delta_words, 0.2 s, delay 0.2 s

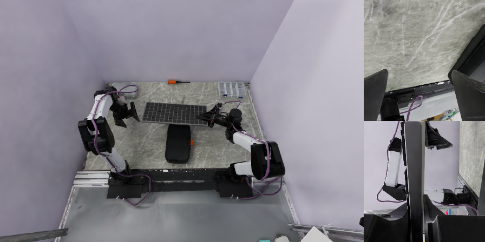R 106 728 462, -91 4 42, -1 99 -11, 9. L -288 828 484, 34 93 12, 90 -36 27, 88. Camera 955, 2 86 51, 100 -2 0

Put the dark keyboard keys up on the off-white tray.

R up 31 near 8 tipaway 7 ccw 3 tipleft 2 close 9 L open 1
